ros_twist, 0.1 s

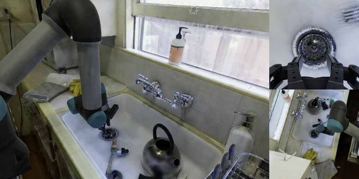R 468 142 -117, 17 5 -98, -86 -49 -17, 45. Camera 70 -536 534, 60 66 -45, 76 -65 5

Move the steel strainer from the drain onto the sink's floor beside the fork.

twist: {linear: {x: 0.013, y: 0.001, z: -0.082}, angular: {x: 0.04, y: 0.00, z: 0.00}}
gripper: {position: 0.027}
